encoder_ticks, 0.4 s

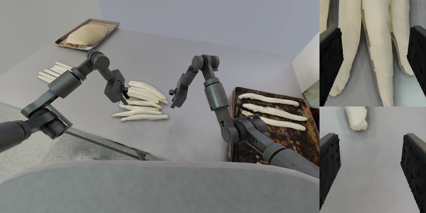R joints 151 -103 -96 -49 12 103 -60, 572 -68 145, 6 25 -97, 98 -21 0, 40. L joints -135 -83 138 -76 -47 93 45, 593 219 147, 0 -25 -97, -100 0 0, 41. Torso joints 428. Base. Camera 63 -2 808, 59 2 -81, 1 -100 -1
3763,875,958,1494,2189,3219,1366,40,511,1102,3614,1188,1514,3101,2555,41,428,0,0,2048

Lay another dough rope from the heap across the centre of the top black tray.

3763,875,958,1494,2189,3219,1366,39,511,1102,3614,1188,1514,3101,2555,41,428,1,19,2070
